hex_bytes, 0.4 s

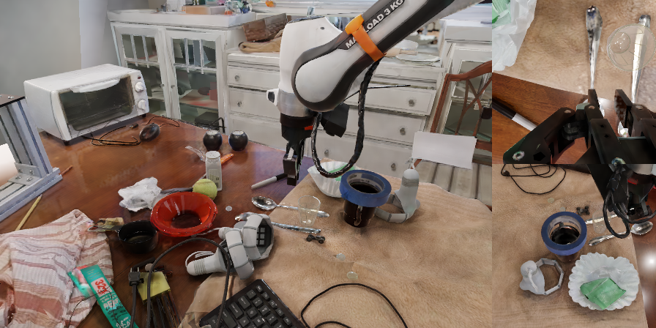R 108 406 635, 0 100 1, -34 1 -94, 24. Camera 511, -1 50 87, 100 1 0

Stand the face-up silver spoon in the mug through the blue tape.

8028058047FE8067FCBA6
